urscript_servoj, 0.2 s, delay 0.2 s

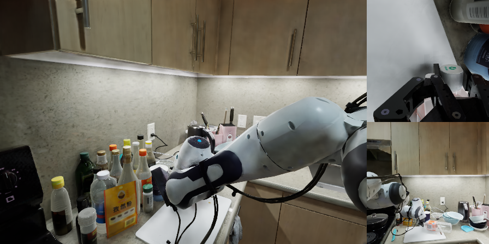R joints 16 73 -12 -59 15 159 92, 859 122 44, 47 1 -89, 88 3 47, 32. Camera 284 439 520, 82 -53 -21, -53 -85 3
servoj([0.2876, 1.2768, -0.2065, -1.0279, 0.2690, 2.7831, 1.6048])
rq_move(163)

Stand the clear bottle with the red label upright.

servoj([0.2093, 1.1436, -0.1018, -1.1703, 0.2992, 2.8200, 1.5201])
rq_move(255)
